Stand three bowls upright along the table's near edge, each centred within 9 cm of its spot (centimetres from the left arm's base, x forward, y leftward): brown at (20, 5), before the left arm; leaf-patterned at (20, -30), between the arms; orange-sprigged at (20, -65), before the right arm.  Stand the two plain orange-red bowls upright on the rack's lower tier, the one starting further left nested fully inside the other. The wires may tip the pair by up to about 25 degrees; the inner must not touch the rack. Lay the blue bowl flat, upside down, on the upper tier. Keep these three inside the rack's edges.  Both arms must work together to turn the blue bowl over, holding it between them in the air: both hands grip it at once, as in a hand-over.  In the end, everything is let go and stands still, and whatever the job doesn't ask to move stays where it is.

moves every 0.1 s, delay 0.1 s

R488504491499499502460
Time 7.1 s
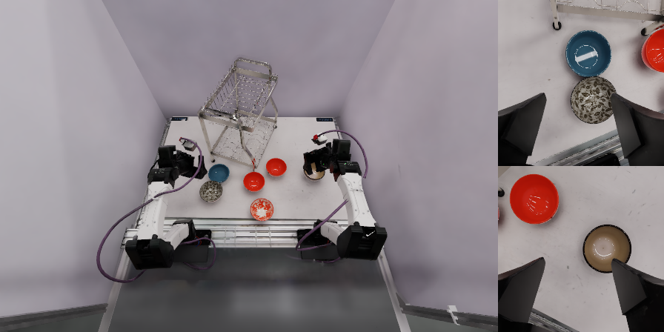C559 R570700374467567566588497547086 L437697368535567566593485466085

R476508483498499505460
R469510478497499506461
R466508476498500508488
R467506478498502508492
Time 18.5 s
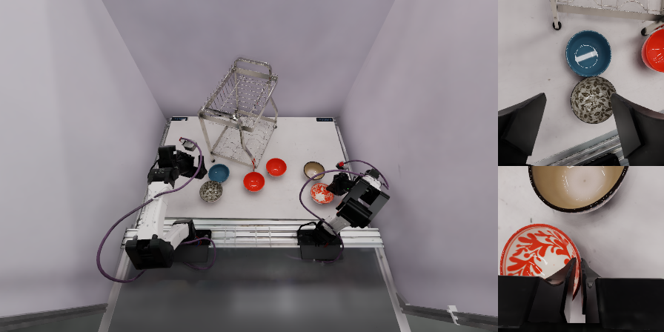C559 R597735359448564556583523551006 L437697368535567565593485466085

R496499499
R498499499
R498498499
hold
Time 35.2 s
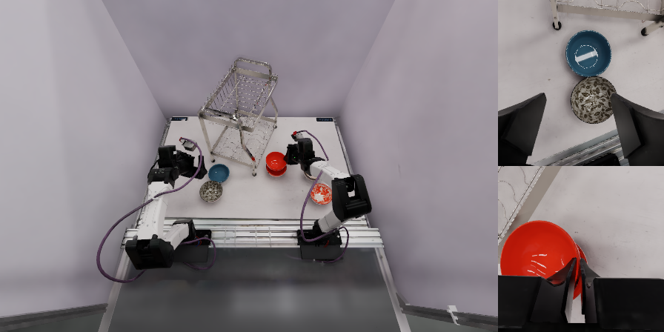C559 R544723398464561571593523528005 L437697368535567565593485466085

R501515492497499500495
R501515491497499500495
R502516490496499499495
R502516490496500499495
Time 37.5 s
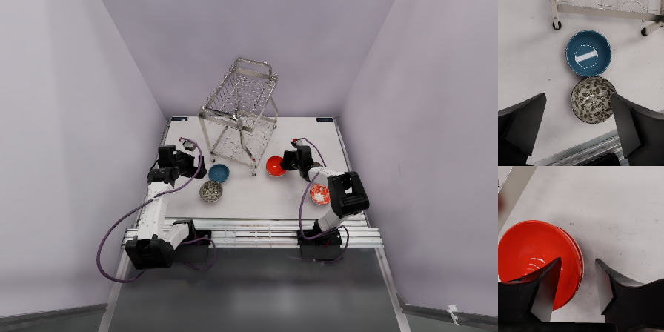C559 R544733396463559572593525528044 L437697368535567565593485466085

R496501510507503506500
R496504508506503506500
R496504508506503506500
R496501508506502505500
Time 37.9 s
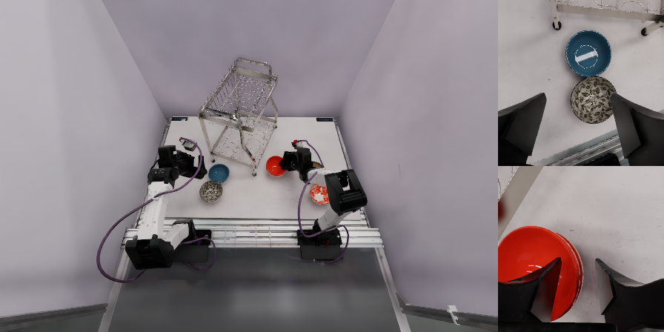C559 R543735398462553575592527528044 L437697368535567565593485466085

R497498507505502504500
R497496506504502503500
R498495505503501503500
R498497504
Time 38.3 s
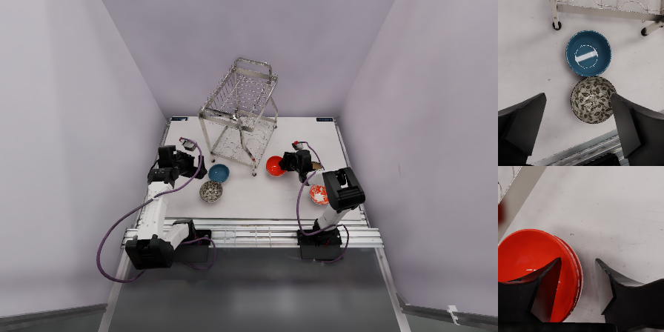C559 R543735399461549578592529528044 L437697368535567565593485466085

R499499502
hold
hold
hold
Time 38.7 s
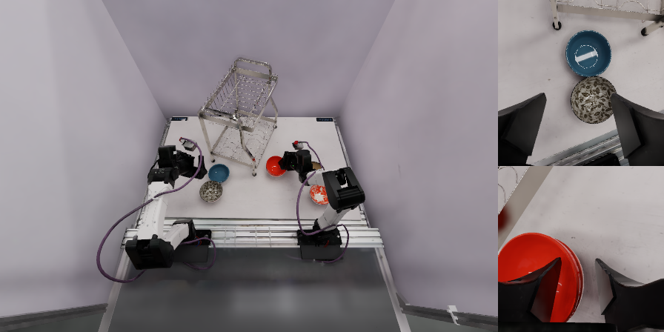C559 R542734400461548579591529528044 L437697368535567565593485466085

R499501500500500500460
R500501500500500500460
R500500500500500500468
R501503499499501498489
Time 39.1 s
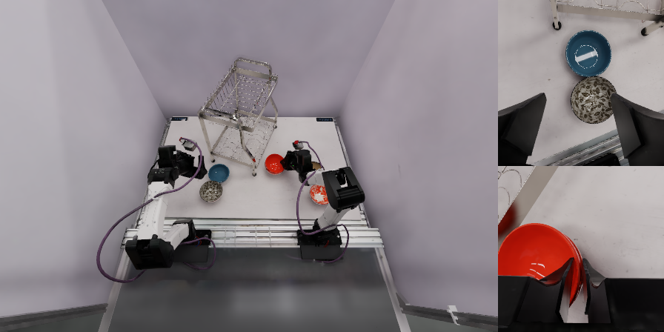C559 R542734400460546579591531528011 L437697368535567565593485466085

R501503499499501498489
R501503499499501498489
R502486499
R503468499
R503452499
R500435502
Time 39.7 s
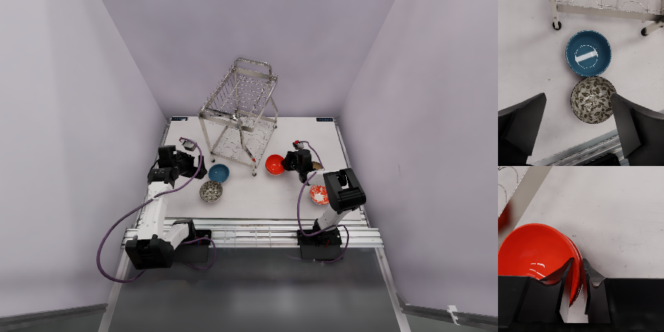C559 R543733398461550577592530526011 L437697368535567565593485466085

R499423509505499502490
R500420510505498502490
R506427513504495502490
R513433516502493501490
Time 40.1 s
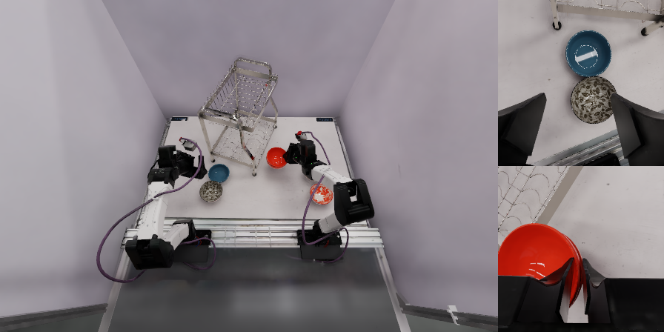C559 R543716400462550578592530525011 L437697368535567565593485466085

R511446524502489501490
R504457527503486501490
R496472525502485501490
R485484516501488502490
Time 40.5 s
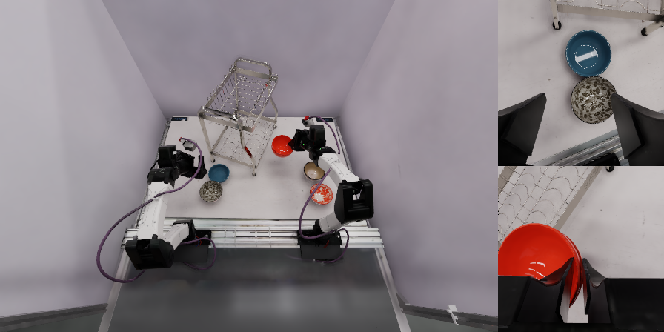C559 R549702408459549577591529529011 L437697368535567565593485466085

R480484509502491502490
R477478508505493503490
R477473510507494503490
R477472510508495503490
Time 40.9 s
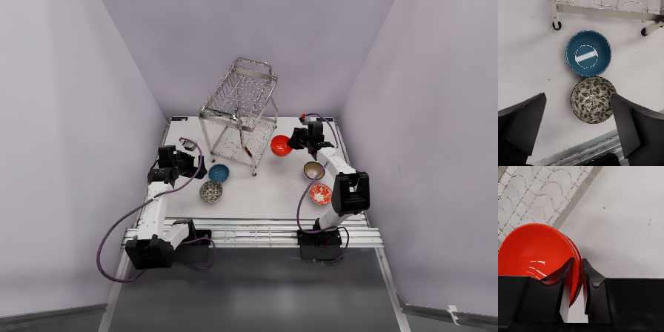C559 R547705410456554572590530532011 L437697368535567565593485466085

R481473511507496503490
R483474511507497503490
R484473513507498503490
R484474512507499503490
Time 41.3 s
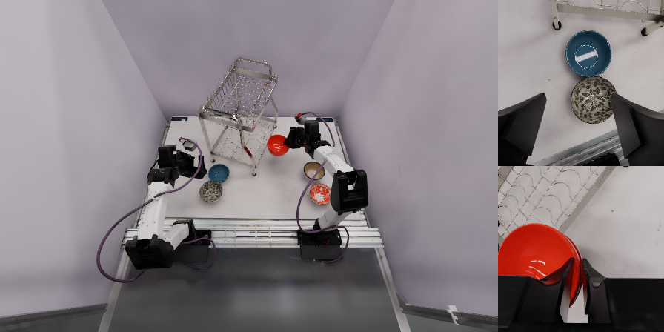C559 R543705411454553571589530535011 L437697368535567565593485466085

R486473511507499503490
R489473509507499503490
R492472509507500504490
R493473509507500504490
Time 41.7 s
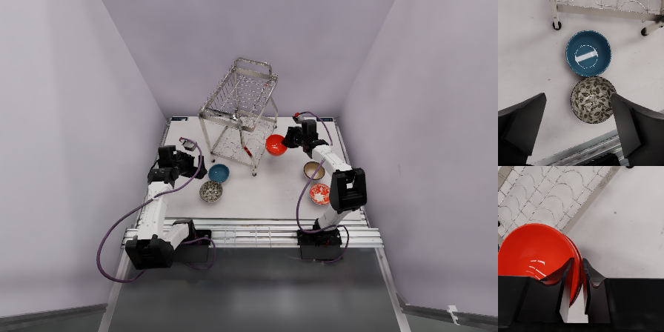C559 R541705412454554570589529536011 L437697368535567565593485466085

R493473509507499504490
R493473508507499504490
R493475507507499504490
R494481505505499503490
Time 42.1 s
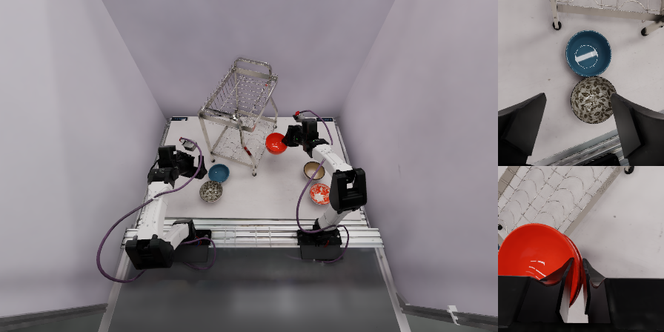C559 R540703413454552572589530536011 L437697368535567565593485466085

R495487502504499502490
R497490501503499501490
R498492500503499501490
R499494500
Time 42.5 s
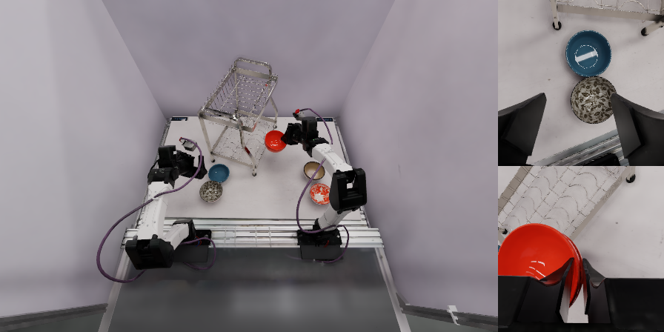C559 R539700414453549573588530537011 L437697368535567565593485466085

R499494499
R500496499
R500497499
hold
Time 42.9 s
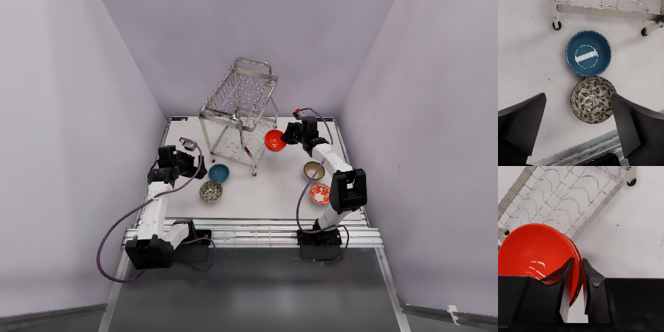C559 R539699415452548574588530538011 L437697368535567565593485466085

hold
R501502499
R501503499
R501502499
R501502499
R501502499
R501502499
R501502499
R501502499
R501502499
R487505505
R473507510
R466508513
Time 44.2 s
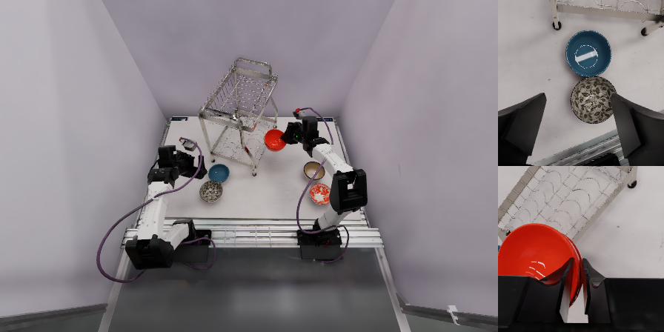C559 R537698414451547574587530539011 L437697368535567565593485466085

R461512520
R464516525499503500490
R469517526499505500490
R469520526500505500490
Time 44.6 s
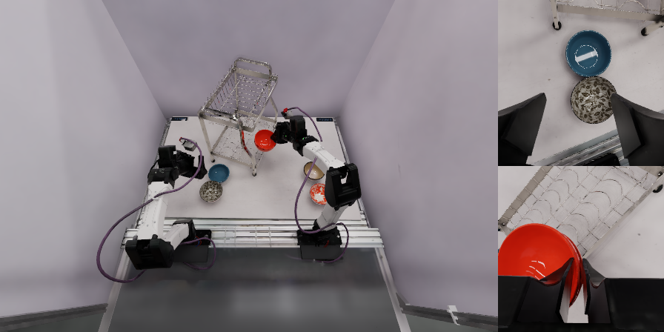C559 R524700417448548571585530542011 L437697368535567565593485466085

R468521525500505500490
R470520524501505500490
R471523524501505500490
R475523522501505500490
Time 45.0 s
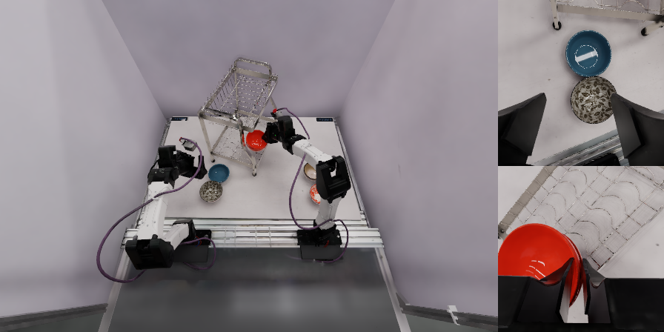C559 R514706421448549570585530542011 L437697368535567565593485466085

R479521521501505500490
R484517519502505500490
R491516516502505501490
R495515513502505501490
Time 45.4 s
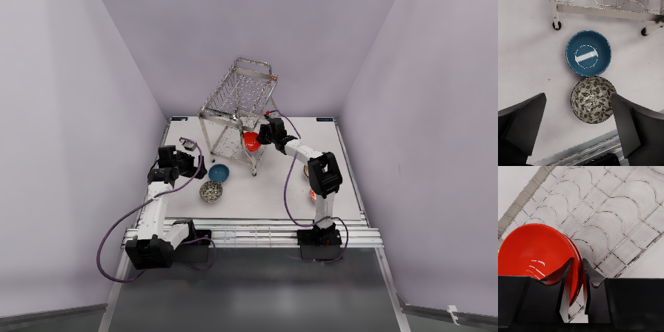C559 R507712424449549570586530541011 L437697368535567565593485466085

R498516512502504501490
R499518510501504500490
R499522508500504499490
R500526506499503499490
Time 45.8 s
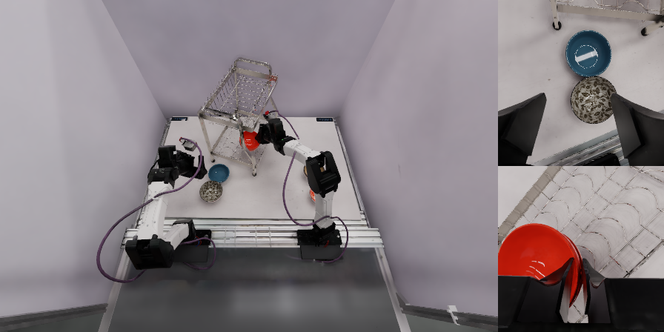C559 R506712426449546572586530542011 L437697368535567565593485466085

R500528505498503499490
R500530504498503499490
R501528503497503498490
R502525502497503498490
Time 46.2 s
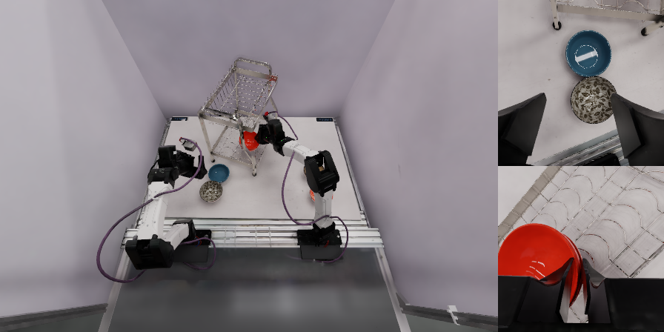C559 R505714427448545573586530542011 L437697368535567565593485466085

R502522501497503498490
R502520501498503499490
R502520501498503499490
R502520502498503498490
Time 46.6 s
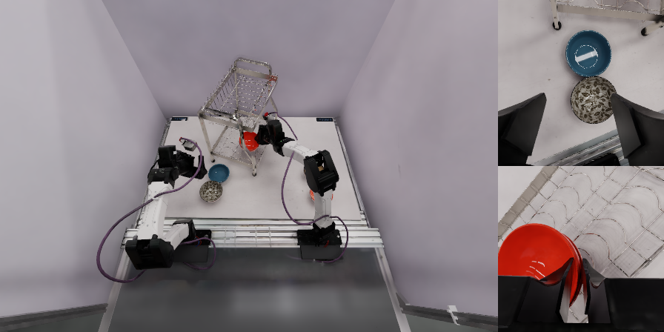C559 R505716427449545573586530542011 L437697368535567565593485466085

R502518502497503498490
R501513501498502499490
R501506500
hold
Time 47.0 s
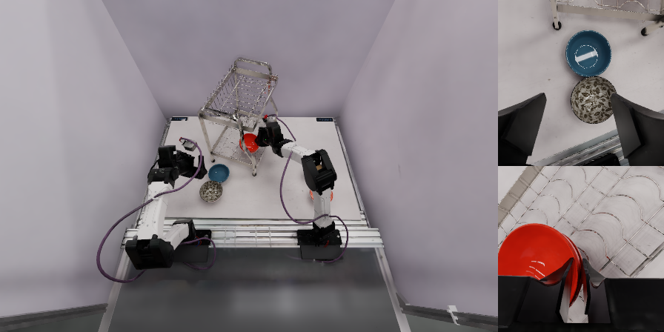C559 R505720427451548573587530539011 L437697368535567565593485466085

hold
hold
hold
R501500499500500499525
R501500499500500499525
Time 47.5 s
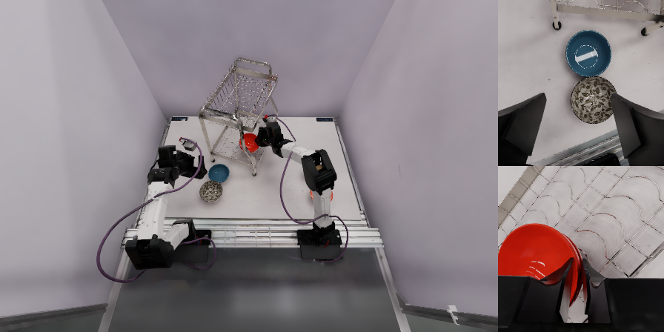C559 R505720428451547573587530539012 L437697368535567565593485466085

R501500499500500499523
R501502498
R501502498
R502502498
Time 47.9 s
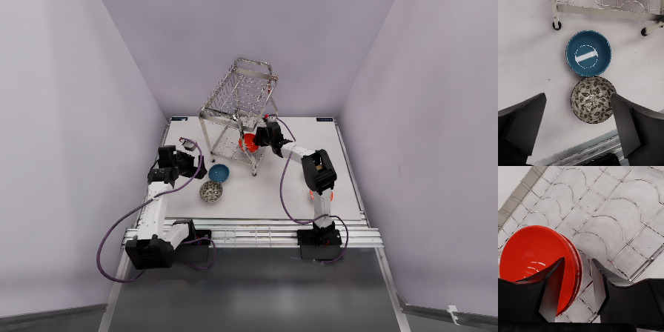C559 R505720428451546574587530539035 L437697368535567565593485466085

R502502498
R503488497501500500500
R505474495504500501500
R510464489506500502500
R515455485508500503500
R521454482509500504500
R523457481510500504500
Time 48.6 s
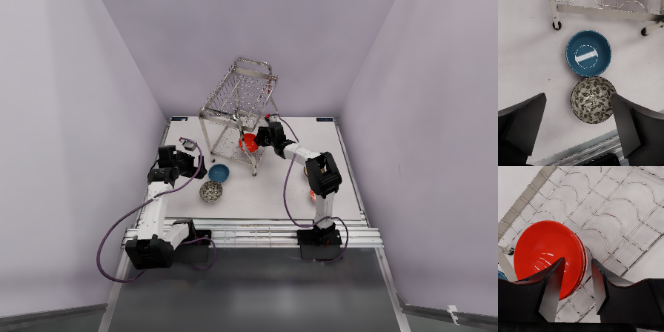C559 R507713423450543575587530540035 L437697368535567565593485466085

R517471489508499503500
R512482498506499502500
R505489504504499501500
R503496504
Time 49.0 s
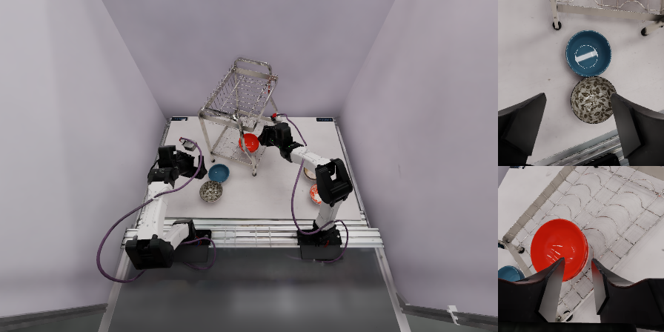C559 R512704419450538578586530540035 L437697368535567565593485466085

R502497503
R502497503
R502497503
R502497503
R501498502
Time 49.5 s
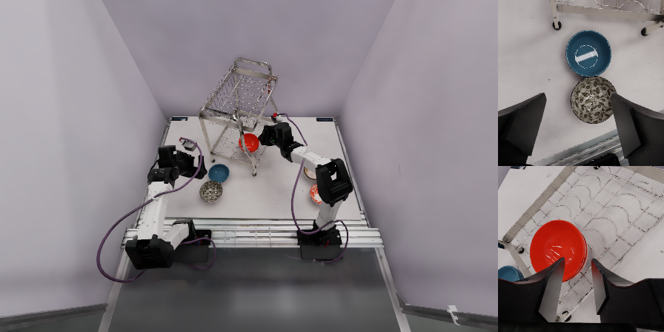C559 R512704419450537578586530541035 L437697368535567565593485466085

hold
hold
hold
hold
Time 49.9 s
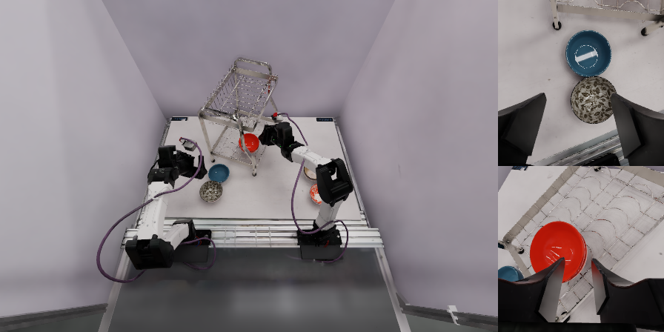C559 R513703420449536578586530542035 L437697368535567565593485466085

hold
R511492496 L498511499500501499460
R522483492 L496521498500501497460
R532475489 L495530497500502496462
R541476485 L494532497501502495489
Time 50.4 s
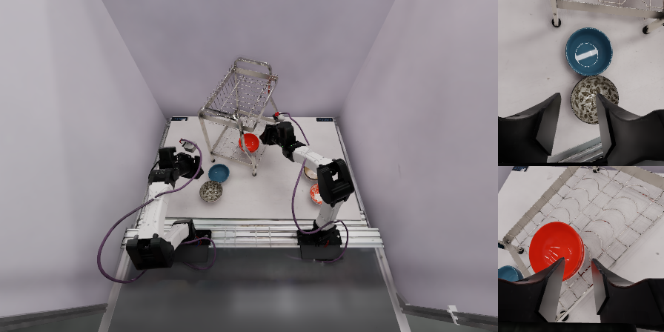C559 R516701420449535579586530542035 L437701367535568564593483467045

R542483483 L496527499504504495493
R540497482497498498500 L497523501505504495500
R527507484495497498500 L499514502505505497500
R521510486494497498500 L499511503505505497500
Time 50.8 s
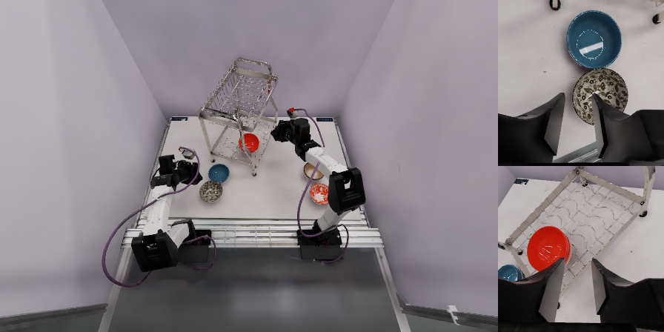C559 R530692418451531581586529541035 L434712365538568563592478468037

R516509486495497498500 L500510503505504497500
R517507486495497499500 L499514501504503497500
R517505487496498499500 L500514500503503497500
R514503489496498499500 L500510501503503497500
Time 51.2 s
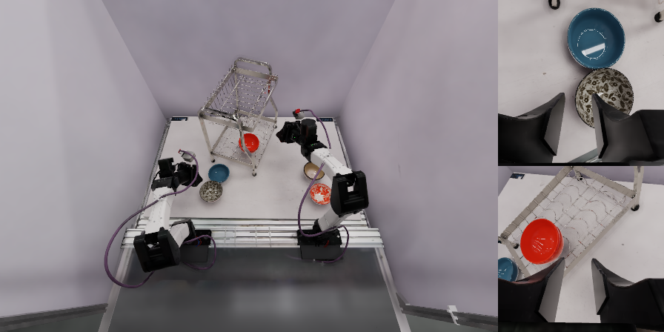C559 R536693416450533580586529542035 L434716365540566563591477466037

R510505489496498499500 L500507501503503498500
R509506489496498499500 L500507501502503498500
R509507490496499499500 L500508500501503498500
R509506490496499499500 L500510499501503498500
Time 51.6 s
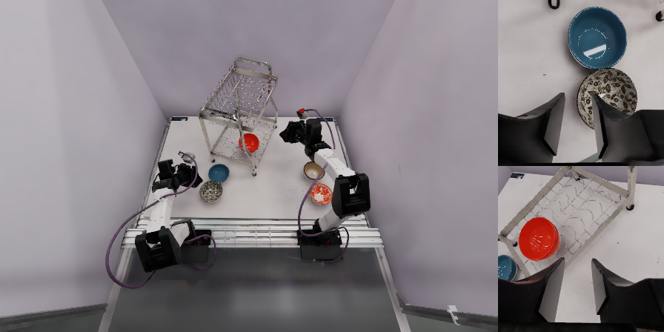C559 R539692415449533580586529543035 L433717366542564564591477465037

R508506491496499499500 L500510499501502498500
R505507491496499499500 L501508498500502498500
R503507491496499500500 L501505499501502498500
R501508491496499500500 L501503500
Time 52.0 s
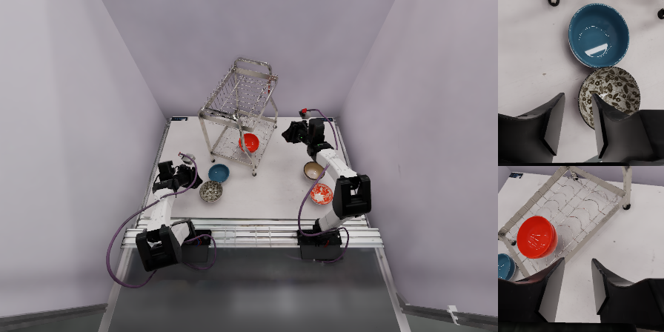C559 R542691415450533580586528543035 L433719365542564564590476464037

R501508492496499500500 L501503500
R501507493496499500500 L501504499
R501506493496500500500 L501504498
R501506494497500500500 L501502499
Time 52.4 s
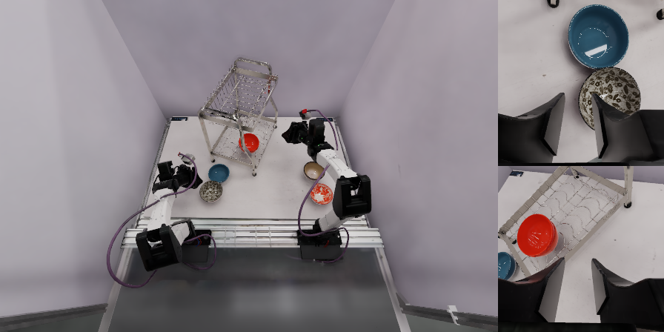C559 R542692414449534579586529543035 L433720365543563564590476463037

R500504495
R500503498
hold
hold
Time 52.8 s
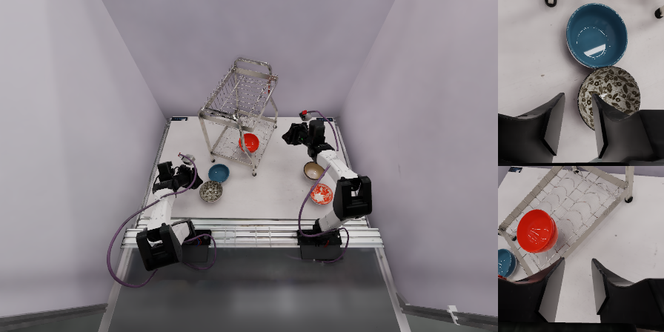C559 R542693412449536578586530542035 L433720365544563564589475462037

hold
L503512499
L505522498
L506528496
L505519499
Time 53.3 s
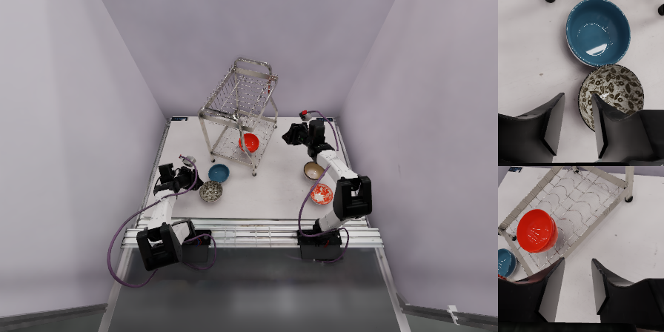C559 R542693412449536578586530542035 L434724364545563564589475462037

L504512503
L503509505
L504512503
L503513501
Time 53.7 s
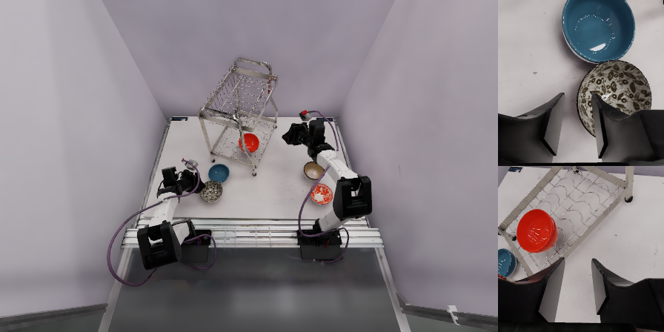C559 R542693412449536578586530542035 L435729364546562564589475461037

L502511502
L501509502
L501509502
L501510501499497501500
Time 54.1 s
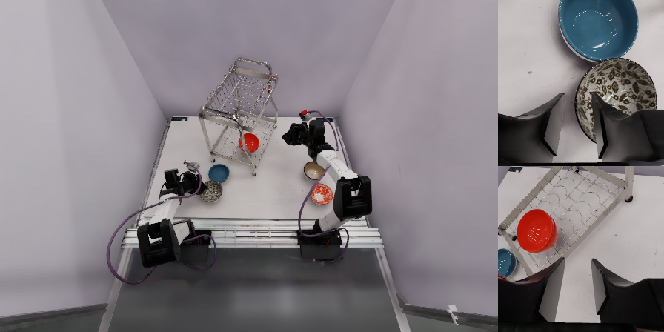C559 R542693412449536578586530542035 L436733363546562563588475461037

L500508501499497501500
L500505501499497501500
L500502502
L500501502
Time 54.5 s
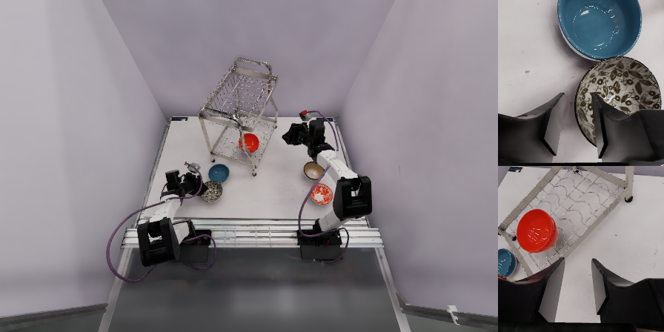C559 R542693412449536578586530542035 L436734363546562564588474461037

L500502501
L499502500498498501500
L499502500
L499502500
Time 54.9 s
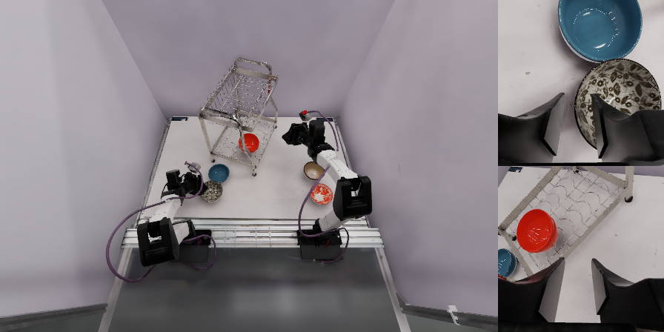C559 R542693412449536578586530542035 L437734364545562564589475462037

hold
hold
hold
hold
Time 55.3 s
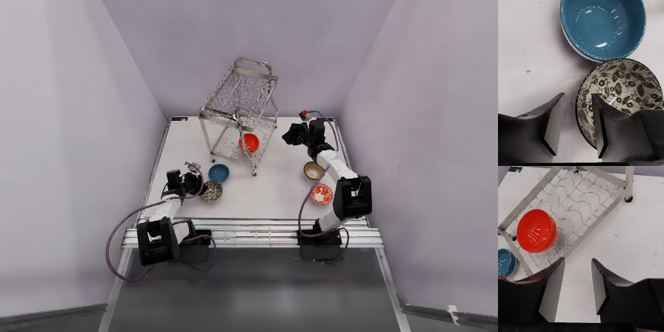C559 R542693412449536578586530542035 L436735364544563564590475463037

L500499500500500500463
L500499500500500500463
L500499500500500500477
hold
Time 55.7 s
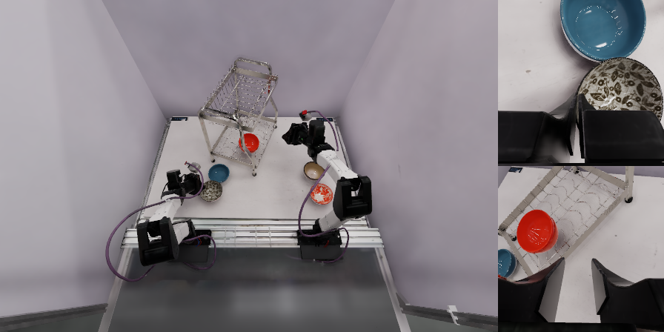C559 R542693412449535578586530542035 L436735364544563564590475463004

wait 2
L500480500
L500460500
L515448499
L530440502504501500496
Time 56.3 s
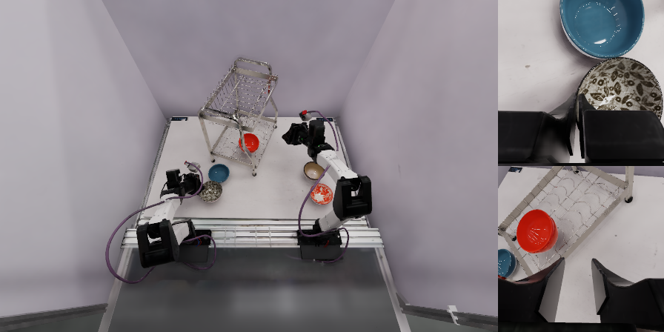C559 R542693413449535578586530542035 L436731363543565562590474465004

L543456498503501499496
L545474495499498497496
L537484498498494497496
L536485503500492497496
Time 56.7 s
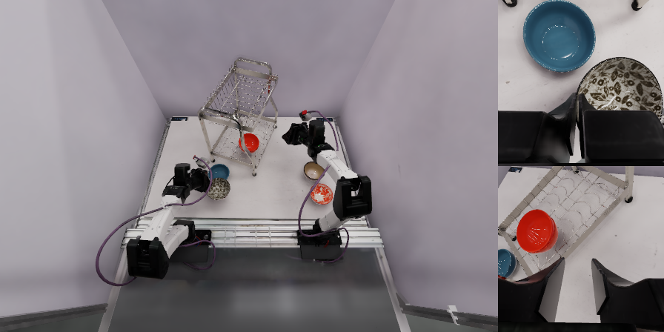C559 R542693413449535578586530542035 L450721360547565559587477457004

L537482509503491497496
L538480512505491496496
L541478516507491495496
L544475519509491494496
